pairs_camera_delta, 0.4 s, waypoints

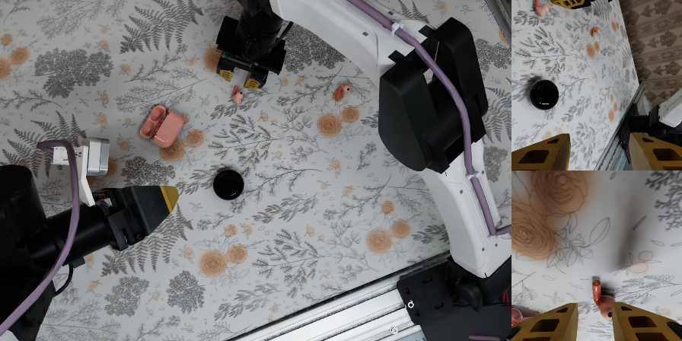R -26 -148 772, -25 41 88, 94 31 12, 22. L -118 31 610, 77 -36 52, 54 -7 -84, 38. Camera 762, 1 -20 -98

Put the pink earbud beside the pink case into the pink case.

R: position x=+0 y=-4 z=+16 rotation rx=+0.5 ry=-0.3 rz=-0.2 grip=-1 | L: position x=+0 y=+0 z=+1 rotation rx=-0.2 ry=+0.0 rz=+0.0 grip=-1
